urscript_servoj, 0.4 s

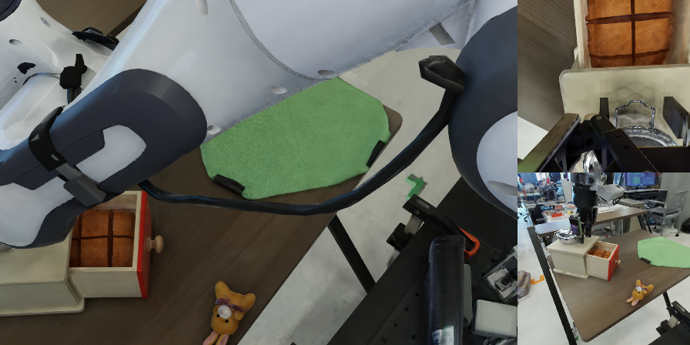R joints 13 41 6 -95 -1 144 -26, 676 236 130, 9 9 -99, -69 72 1, 55. Camera 236 332 816, 35 -39 -85, -74 -67 0
servoj([0.2325, 0.7243, 0.0991, -1.6567, -0.0159, 2.5048, -0.4490])
rq_move(97)

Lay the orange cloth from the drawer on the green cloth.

servoj([0.2375, 0.7178, 0.0908, -1.6651, -0.0161, 2.5061, -0.4490])
rq_move(98)
